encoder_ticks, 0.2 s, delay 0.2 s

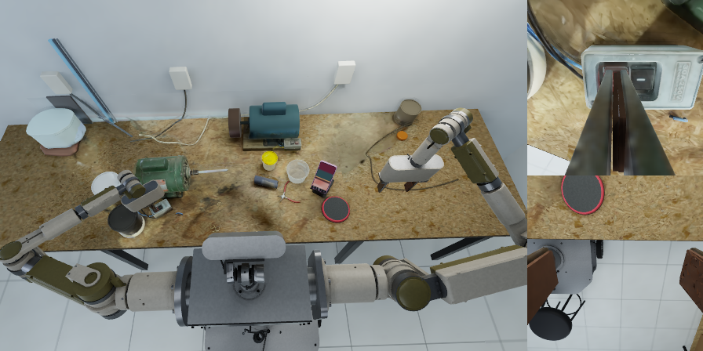R joints 31 13 -110 108 115 37, 309 -472 385, 0 1 -100, 0 -100 -1, 84. L joints 17 22 -114 -77 79 -80, 399 450 68, 0 0 -100, 53 -85 0, 0. Camera -100 -39 1272, 47 0 -88, -3 -100 -2
2400,2195,796,3282,3354,2468,84,2242,2300,749,1168,2942,1139,0

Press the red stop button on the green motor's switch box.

2401,2196,792,3284,3354,2471,84,2249,2302,752,1174,2937,1145,0
